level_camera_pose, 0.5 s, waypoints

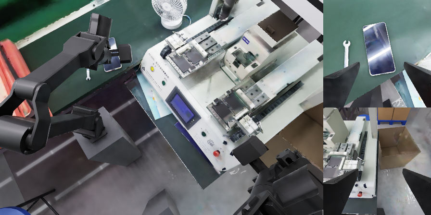R 272 491 20, 58 68 45, 61 1 -79, 86. L -198 653 408, -5 88 48, 99 0 11, 84. Camera 797, 0 95 31, 100 0 0
R568623255558568545561501421086 L450663352495588548599500511084

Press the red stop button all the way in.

R544656260547573550573500431086
